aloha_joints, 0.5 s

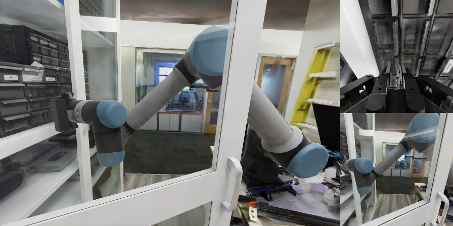R joints -174 -43 87 -219 -121 -87, 807 89 53, 90 -42 -9, 8 -4 100, 16. Camera 383 581 166, 3 -98 -20, -100 -5 5
[-3.040, -0.749, 1.525, -3.815, -2.109, -1.517, 0.19]

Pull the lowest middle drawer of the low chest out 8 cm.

[-3.042, -0.733, 1.491, -3.797, -2.107, -1.517, 0.19]
